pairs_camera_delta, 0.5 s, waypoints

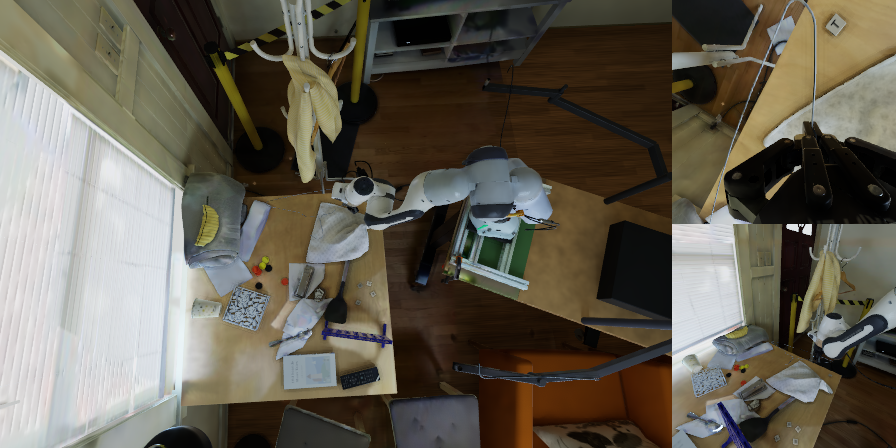R 41 -92 1529, -17 12 98, 54 84 -1, 4. Camera 1552, 0 -24 -97

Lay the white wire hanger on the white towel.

position x=-26 y=+3 z=+34 rotation rx=+4.7 ry=-0.8 rz=-1.8 grip=-4
